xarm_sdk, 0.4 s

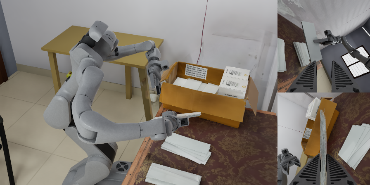R 425 -57 268, 12 87 -48, 25 -50 -83, 17. L 298 115 315, 19 -97 -14, -49 -22 84, 49. Base. Camera 476 -1348 1301, -15 81 -56, 98 19 0
right.set_servo_cartesian([425.1, -56.8, 268.1, -120.3, -16.1, 1.4])
right.set_gripper_position(119)
left.set_servo_cartesian([298.3, 115.5, 315.5, 99.7, -31.3, 6.2])
left.set_gripper_position(347)
base.move(0.0, 0.0, 0.0)

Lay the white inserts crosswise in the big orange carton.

right.set_servo_cartesian([403.1, -33.8, 343.1, -99.2, -24.8, 0.9])
right.set_gripper_position(66)
left.set_servo_cartesian([363.4, 89.2, 347.2, 92.4, -27.5, 0.5])
left.set_gripper_position(352)
